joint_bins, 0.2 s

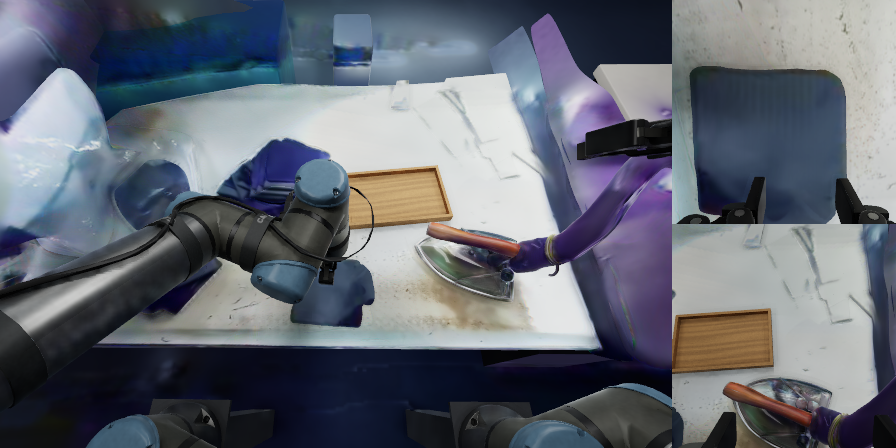R joints -73 -53 -111 -78 84 14, 371 -358 438, 50 2 -87, 2 -100 -1, 88. L joints -112 -91 -126 -53 89 -108, 342 22 100, 1 1 -100, 100 -7 1, 50. Camera 84 -2 771, 47 1 -88, 1 -100 -1

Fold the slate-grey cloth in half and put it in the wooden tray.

128 128 128 128 128 128 255 127 124 128 132 127 123 145
